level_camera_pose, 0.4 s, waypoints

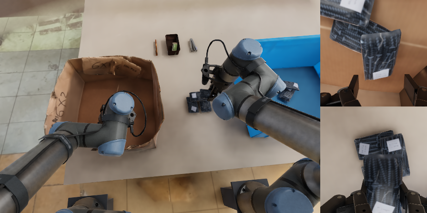R 244 712 363, -11 99 -1, 14 2 99, 43. L -252 762 226, -46 89 2, 16 11 -98, 65. Camera 835, 2 92 39, 100 -2 0
R561678341489599499514502599043 L437690306454589502516511402065

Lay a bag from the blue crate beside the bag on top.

R554690333487599499491500600002 L437691306454589502516511402065
